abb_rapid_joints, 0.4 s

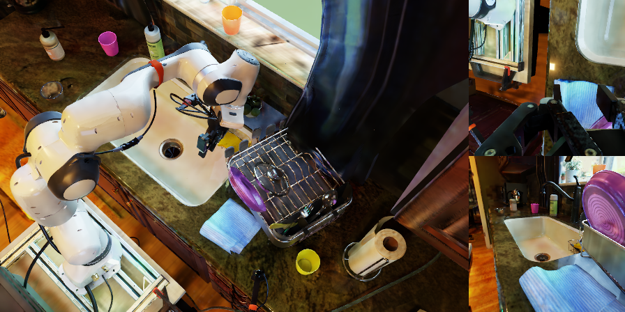R joints -14 2 0 -102 -4 78 70, 427 -128 306, -46 4 -89, 88 9 -46, 43. Camera 45 -585 1409, 34 31 -89, 68 -74 1
MoveAbsJ [-14.2,2.3,0.1,-102.2,-4.0,77.8,70.2], vmax, fine, tool0;
g_MoveTo 43.2;

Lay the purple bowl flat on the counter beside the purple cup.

MoveAbsJ [-20.1,27.3,-6.3,-71.2,-4.5,62.7,75.2], vmax, fine, tool0;
g_MoveTo 43.6;
